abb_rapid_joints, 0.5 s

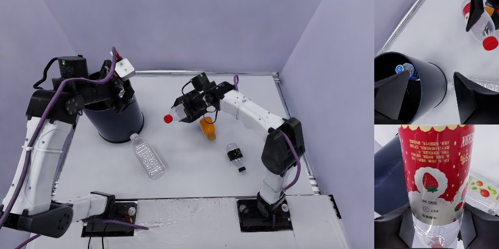R joints 35 108 94 -43 -14 91, 352 30 192, 31 50 -81, -70 -45 -55, 52. L joints -12 73 94 -54 25 36, 317 193 369, 66 -57 -49, -74 -61 -30, 65. Camera -110 9 856, 52 -2 -85, -2 -100 1
T_ROB_R: MoveAbsJ [34.6,107.6,94.3,-43.1,-13.5,91.4], vmax, fine, tool0;
T_ROB_R: g_MoveTo 52.5;
T_ROB_L: MoveAbsJ [-11.6,73.2,93.6,-53.9,25.2,36.1], vmax, fine, tool0;
T_ROB_L: g_MoveTo 65.4;

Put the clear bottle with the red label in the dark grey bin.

T_ROB_R: MoveAbsJ [27.9,93.9,82.7,-25.9,-38.4,108.4], vmax, fine, tool0;
T_ROB_R: g_MoveTo 11.4;
T_ROB_L: MoveAbsJ [-20.1,68.2,83.1,-44.0,50.2,66.2], vmax, fine, tool0;
T_ROB_L: g_MoveTo 66.0;
